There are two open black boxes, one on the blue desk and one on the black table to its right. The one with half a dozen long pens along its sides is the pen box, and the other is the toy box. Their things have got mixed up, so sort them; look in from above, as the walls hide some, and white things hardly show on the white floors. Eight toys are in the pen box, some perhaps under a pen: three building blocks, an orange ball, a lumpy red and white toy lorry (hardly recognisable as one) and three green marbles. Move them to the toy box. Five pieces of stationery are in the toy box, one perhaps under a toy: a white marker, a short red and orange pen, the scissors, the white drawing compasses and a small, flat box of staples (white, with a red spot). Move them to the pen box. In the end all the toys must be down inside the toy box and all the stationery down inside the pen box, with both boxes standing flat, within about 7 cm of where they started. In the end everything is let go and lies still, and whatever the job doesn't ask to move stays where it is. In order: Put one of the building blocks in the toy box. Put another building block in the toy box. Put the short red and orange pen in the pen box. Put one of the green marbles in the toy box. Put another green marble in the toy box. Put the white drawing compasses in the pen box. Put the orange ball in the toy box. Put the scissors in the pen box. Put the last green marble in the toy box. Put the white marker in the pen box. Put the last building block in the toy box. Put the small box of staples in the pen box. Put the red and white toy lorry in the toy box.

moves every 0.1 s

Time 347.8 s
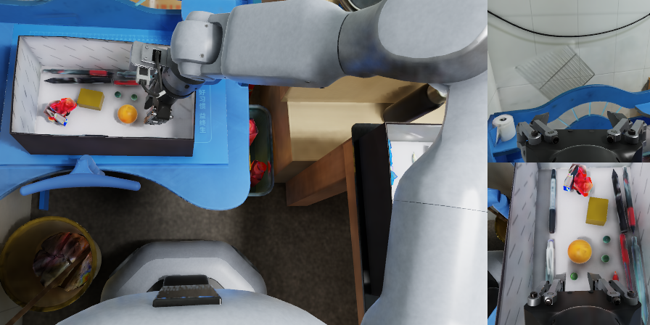C575 R478715317463593494499506600034e566583296 L419645312522527594597501477090e412656157

R500501496
hold
R498500500
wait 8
R500506499
R500512499
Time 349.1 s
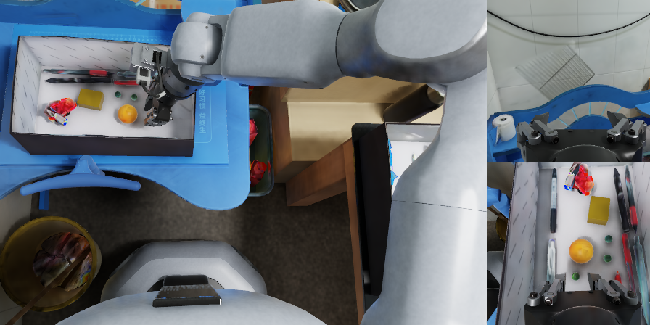C575 R478716317463593494499506600034e566584296 L419645312522527594597501477090e412656157

R500513498
R501509499e507515501
R501505500e510514500
R500502500500500501466
R500501500500500500466
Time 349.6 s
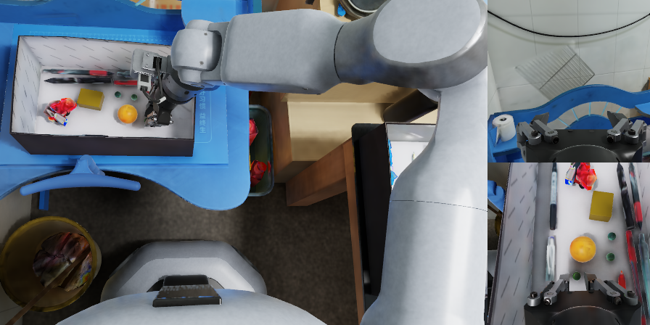C575 R478720317463593494499506600017e568589297 L419645312522527594597501477090e412656157

R501500500500500500478
R500500500500500500490
R500500500500500500490
R500500500500500500490
R501493500
R501485499
R506468499
